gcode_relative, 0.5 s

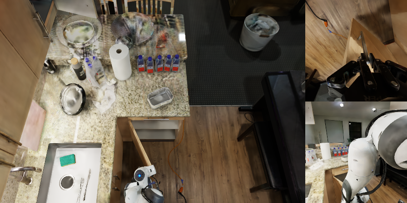R 424 280 -229, 24 -12 -96, 47 88 0, 13. Camera 105 257 1585, 46 -2 -89, -4 -100 1

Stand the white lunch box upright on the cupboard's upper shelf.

G91 G1 X-3.5 Y1.1 Z13.0 A0.4 B0.1 C-0.1 S37.6
